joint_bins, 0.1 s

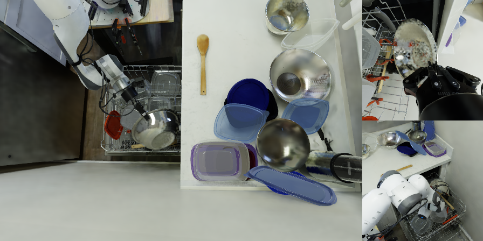R joints -5 49 11 -113 148 119 -86, 700 173 -87, 83 53 -19, 15 10 98, 12. Camera 859 327 752, -15 2 -99, 9 100 0

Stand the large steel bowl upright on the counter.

127 133 128 129 128 120 125 0
